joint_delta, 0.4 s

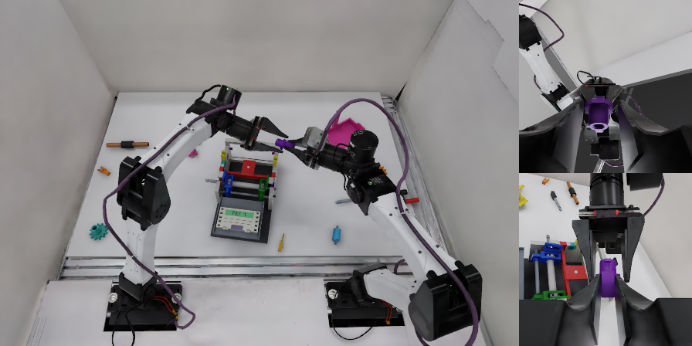R joints 16 63 49 9 -46 -31, 309 -97 304, 46 89 -7, 80 -38 46, 11. L joints -30 121 113 -47 62 -98, 336 -76 276, -20 -90 -38, 80 -38 48, 38. Camera -170 -14 946, 53 -1 -85, -1 -100 0

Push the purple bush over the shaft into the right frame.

R500500500502500500489 L514497511462507530501
